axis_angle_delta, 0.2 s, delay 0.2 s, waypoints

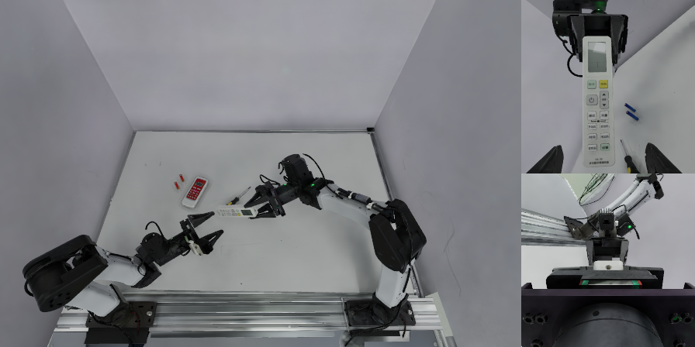R 256 -1 216, -39 90 -18, 50 37 78, 35. L 231 114 172, 54 -84 2, -51 -35 -79, 68. Camera -116 -25 964, 56 -1 -83, -1 -100 0

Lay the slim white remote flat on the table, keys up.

right rotation: -0.16 -0.51 0.85 0.5; gripper: 0.0
left position: 2.3 -2.6 0.8; rotation: -0.67 -0.64 -0.36 2.8; gripper: 6.8
